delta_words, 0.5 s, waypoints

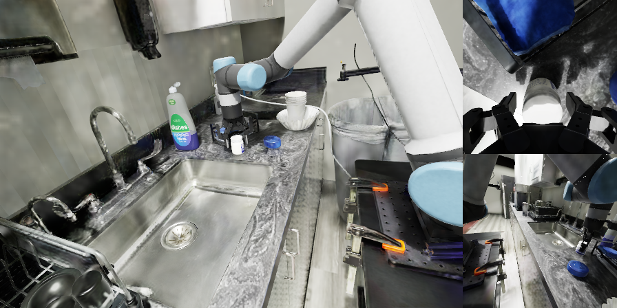R -35 377 810, 1 100 -1, 99 -1 15, 65. Camera 421, -7 46 88, 99 15 0

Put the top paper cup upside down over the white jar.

R right 23 up 127 away 17 tipaway 0 close 15
